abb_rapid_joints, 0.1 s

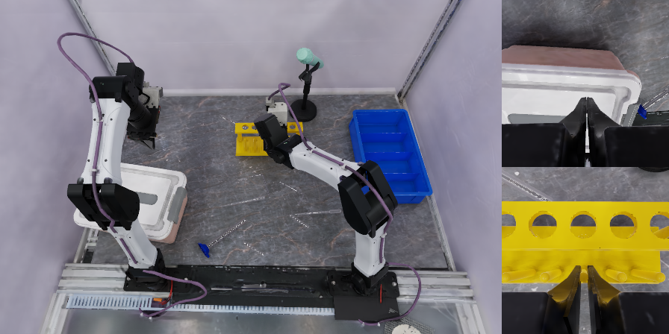R joints 38 111 83 -15 30 24, 438 -45 122, 81 1 -59, 2 -100 0, 7. L joints 1 105 119 -91 1 5, 335 311 247, 24 -1 -97, -7 -100 0, 0. Camera -154 -13 967, 50 4 -87, 3 -100 -4
T_ROB_R: MoveAbsJ [38.5,111.2,82.9,-14.7,30.3,24.1], vmax, fine, tool0;
T_ROB_R: g_MoveTo 7.5;
T_ROB_L: MoveAbsJ [0.9,104.7,119.4,-90.7,0.7,5.0], vmax, fine, tool0;
T_ROB_L: g_MoveTo 0.0;

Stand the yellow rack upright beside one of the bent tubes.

T_ROB_R: MoveAbsJ [43.0,112.7,86.7,-19.9,37.1,30.9], vmax, fine, tool0;
T_ROB_R: g_MoveTo 0.0;
